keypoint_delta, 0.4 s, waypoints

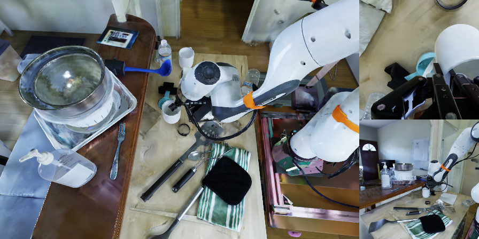R -10 734 445, -25 93 27, -72 1 -69, 11. Camera 862, 0 89 45, 100 0 0

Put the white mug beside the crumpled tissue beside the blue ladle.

R445379539490499496507499512
